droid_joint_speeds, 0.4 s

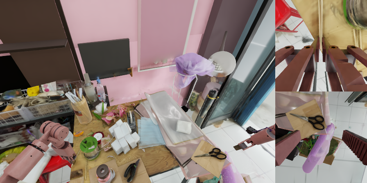R joints -102 63 144 -118 54 118 -30, 399 -524 191, 23 10 -97, 40 -92 0, 81. L joints -95 -101 97 -92 1 95 -12, 396 383 16, -1 -2 -100, -16 -99 2, 5. Torso joints 275. Base. Camera 57 0 823, 78 0 -63, 0 -100 0

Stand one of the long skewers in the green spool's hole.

[0.00, 0.00, 0.00, 0.00, 0.00, 0.00, 0.00, 0.00, 0.00, 0.00, 0.00, -0.02, 0.00, 0.03, 0.00, 0.98, 0.000, 0.000, 0.000, 0.000]
